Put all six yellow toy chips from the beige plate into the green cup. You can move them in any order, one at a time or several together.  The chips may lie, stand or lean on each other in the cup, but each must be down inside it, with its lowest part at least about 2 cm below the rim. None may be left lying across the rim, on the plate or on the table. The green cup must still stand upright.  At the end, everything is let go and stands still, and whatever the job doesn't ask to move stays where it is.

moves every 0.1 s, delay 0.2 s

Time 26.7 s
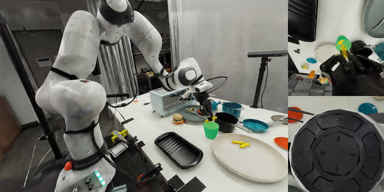C519 R580598390527594478563500578020e474466381

R503498500498500497490
R503498500498500498490
R501498501
R501499501
hold
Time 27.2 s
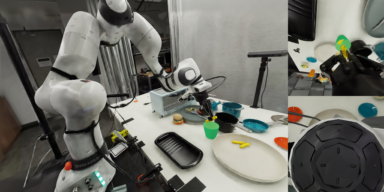C519 R581598390529593476563500578020e474467382

hold
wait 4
R501511501
R501522500
R501532501
R501539502
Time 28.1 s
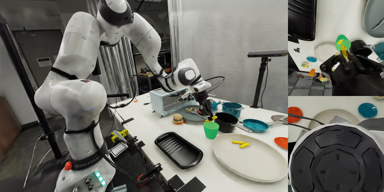C519 R581599390530592475563501578020e474468383

R502537502
R503532502
R504523503
R503516504503501500490
R503510505503501500514
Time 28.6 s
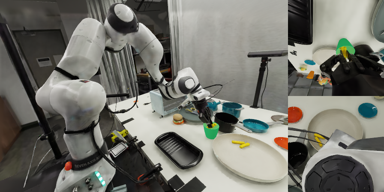C519 R580610389530592474562502579020e477474387

R502506504503501500507
R501504504503502501507
R500503504503502501500
R500503503503502501500
R500503503503502501500
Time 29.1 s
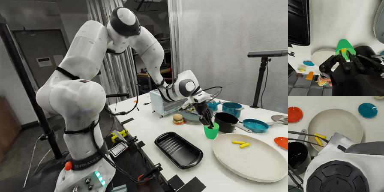C519 R581612390531591473562502579026e478476388

R500503502
R500502501
hold
hold
R501483499500497501500
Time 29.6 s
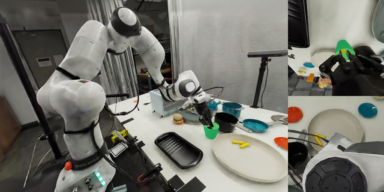C519 R581613390530592475564500577027e479476388

R502466498501497502500
R510462490503492507500
R515463482505488513500
R520472474506485517500
R524480471507484519500
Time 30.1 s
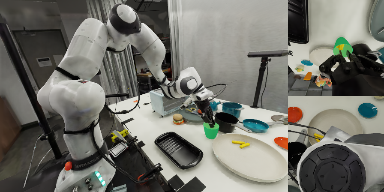C519 R584608390529593478559501581027e480474384

R525489472507483519535
R525496476507482519535
R524504479507481519533
R526510480507481518523
R519513488504487513513
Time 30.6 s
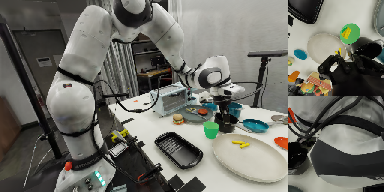C519 R595602378511599491540504591044e492471367

R518518489503488512500
R515520492503488512500
R515519493503488512500
R512514493502492509500
R511514493501494508500
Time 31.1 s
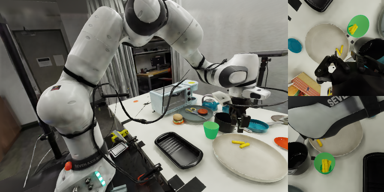C519 R602605371496600499523502597062e502479358

R507513495501494508500
R506513497500494507500
R505512497500495507500
R504512496500496506500
R504511496500496506500
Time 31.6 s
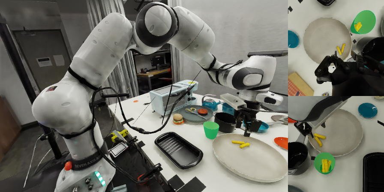C519 R606609369488599502514500599062e508487355

R503511496500496506500
R502510496500496506500
R501508498499498505500
R499506499499499503500
R498504500498500503500
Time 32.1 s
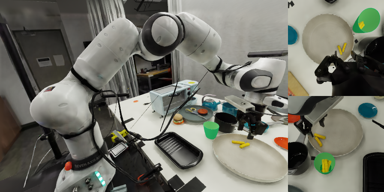C519 R608612367483599503508498600062e512493353

R496503500498500502500
R496502500498500502500
R495502499498500502500
R496502499498500502500
R497502499
